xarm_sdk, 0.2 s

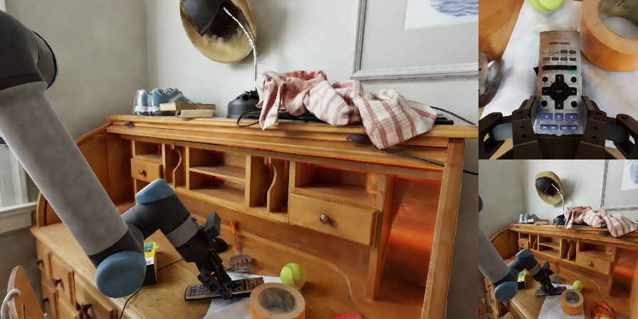R 606 -261 28, 37 -43 -82, -76 -65 0, 47. Camera 153 -654 442, 78 61 -17, 62 -79 1
arm.set_servo_cartesian([606.3, -261.1, 28.3, 179.9, -34.9, -49.2])
arm.set_gripper_position(466)

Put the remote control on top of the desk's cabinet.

arm.set_servo_cartesian([604.2, -258.2, 39.7, 179.8, -34.8, -49.1])
arm.set_gripper_position(65)
